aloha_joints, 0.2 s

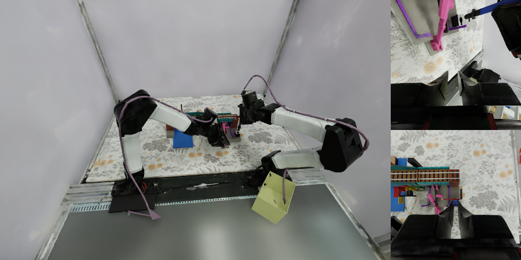R joints 26 54 37 -23 22 16, 270 -228 146, 81 -1 -59, -1 -100 1, 9. L joints -63 101 55 6 6 -61, 168 -126 88, 26 -73 -63, -20 -68 71, 28. Camera -381 67 707, 73 -6 -69, -8 -100 0
[-1.099, 1.757, 0.963, 0.109, 0.111, -1.071, 0.32, 0.453, 0.942, 0.638, -0.395, 0.376, 0.285, 0.11]

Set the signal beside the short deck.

[-1.099, 1.757, 0.963, 0.109, 0.111, -1.071, 0.33, 0.460, 0.947, 0.630, -0.395, 0.378, 0.290, 0.00]
